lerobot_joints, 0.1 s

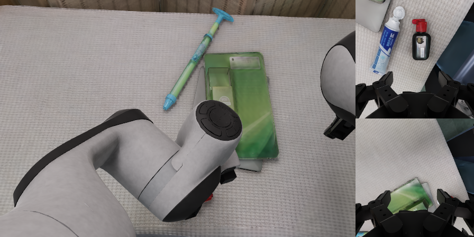R joints -4 -25 4 -144 1 119 67, 406 -257 289, 0 -1 -100, -91 41 -1, 85. L joints -4 -16 -37 -158 -6 134 -14, 270 49 126, -9 19 -98, -91 -41 0, 85. Camera 103 26 840, 44 4 -90, 9 -100 0
{"right_j1.pos": -4.3, "right_j2.pos": -25.4, "right_j3.pos": 3.6, "right_j4.pos": -143.9, "right_j5.pos": 1.1, "right_j6.pos": 119.0, "right_j7.pos": 67.5, "right_grip.pos": 100, "left_j1.pos": -4.1, "left_j2.pos": -15.9, "left_j3.pos": -37.3, "left_j4.pos": -157.9, "left_j5.pos": -5.9, "left_j6.pos": 134.0, "left_j7.pos": -14.4, "left_grip.pos": 100}

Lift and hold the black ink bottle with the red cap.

{"right_j1.pos": -5.2, "right_j2.pos": -24.3, "right_j3.pos": 4.3, "right_j4.pos": -143.3, "right_j5.pos": 1.8, "right_j6.pos": 119.2, "right_j7.pos": 67.6, "right_grip.pos": 100, "left_j1.pos": -1.6, "left_j2.pos": -6.2, "left_j3.pos": -40.9, "left_j4.pos": -153.8, "left_j5.pos": -0.2, "left_j6.pos": 136.1, "left_j7.pos": -25.3, "left_grip.pos": 100}
